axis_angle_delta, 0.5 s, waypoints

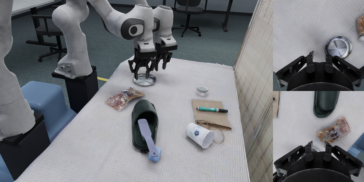R 409 165 106, 0 -1 -100, -86 -52 0, 45. L 462 365 69, 0 1 -100, -74 -68 0, 40. Camera 657 -711 607, -25 80 -55, 95 31 1

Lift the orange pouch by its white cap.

right position: -6.8 2.8 -4.3; rotation: 0.03 0.01 -1.00 17.8; gripper: 4.5
left position: -0.3 -0.1 0.5; rotation: -0.94 -0.20 0.29 1.1; gripper: 4.0
